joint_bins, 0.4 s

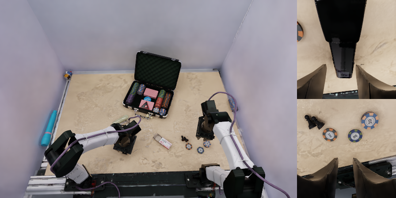R joints 3 65 54 -66 4 20, 184 -294 125, 21 -7 -98, -29 -96 1, 24. L joints -51 91 50 -43 -7 -33, 156 115 25, 15 -1 -99, -30 -95 -4, 45. Camera -147 -5 1000, 55 -2 -83, -3 -100 1

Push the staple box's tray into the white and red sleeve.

128 128 128 128 127 127 73 129 126 133 119 130 128 134
